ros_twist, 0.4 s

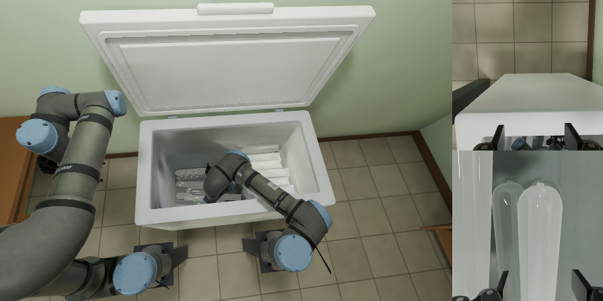R 563 -104 99, 33 -24 -91, 94 -3 35, 65. L 351 409 910, 0 0 -100, 100 0 0, 64. Camera 78 1 1688, 38 -9 -92, -11 -99 5

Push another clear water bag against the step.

right_twist: {linear: {x: -0.019, y: 0.012, z: 0.050}, angular: {x: 0.00, y: 0.00, z: 0.00}}
right_gripper: {position: 0.064}
left_twist: {linear: {x: 0.000, y: 0.000, z: 0.000}, angular: {x: 0.00, y: 0.00, z: 0.00}}
left_gripper: {position: 0.064}
